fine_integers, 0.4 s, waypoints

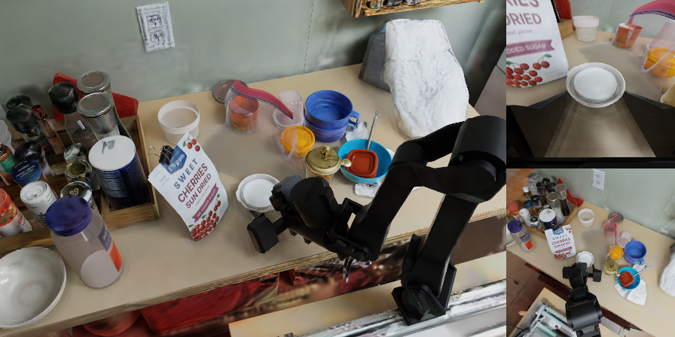R 260 190 20, 80 36 -49, 41 -91 1, 81. Camera -194 347 712, 62 -16 -77, -25 -97 0
25998,18974,1992,-24877,-5451,-14621,8091

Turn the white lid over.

26141,19042,3512,-24513,-5359,-15064,7659
